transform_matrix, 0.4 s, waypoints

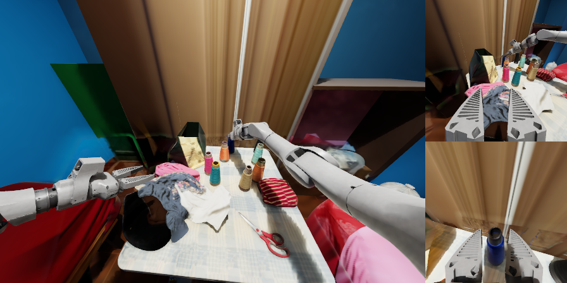R 875 -137 153, 80 14 -58, 17 -98 1, 76. L 403 313 259, 73 -50 -46, -57 -82 0, 76. Base. Camera 45 26 658, 83 -1 -56, -2 -100 0
right matrix: 0.574 0.174 0.800 0.875 0.110 -0.985 0.135 -0.137 0.812 0.011 -0.584 0.153; gripper: 0.076
left matrix: 0.376 -0.567 0.733 0.403 -0.260 -0.824 -0.504 0.313 0.889 -0.002 -0.457 0.259; gripper: 0.076
base: 0.000 0.000 0.000

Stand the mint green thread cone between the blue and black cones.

right matrix: 0.555 0.254 0.792 0.831 0.144 -0.967 0.209 -0.158 0.819 -0.002 -0.573 0.196
left matrix: 0.379 -0.561 0.736 0.403 -0.258 -0.828 -0.498 0.314 0.889 -0.001 -0.458 0.258; gripper: 0.077
base: 0.000 0.000 0.001
